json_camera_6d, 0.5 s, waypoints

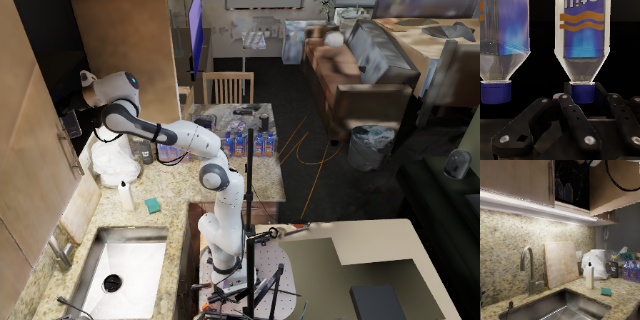R -697 -179 1254, -94 29 17, 5 62 -78, 29. Camera 1626, 0 -78 -63
{"arm": {"position": [-0.697, -0.179, 1.254], "rotation": [0.329, 0.726, 0.604, 0.051, 0.625, -0.779], "gripper": 0.029}}

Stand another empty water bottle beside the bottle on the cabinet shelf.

{"arm": {"position": [-0.697, -0.178, 1.252], "rotation": [0.332, 0.724, 0.604, 0.052, 0.626, -0.778], "gripper": 0.053}}
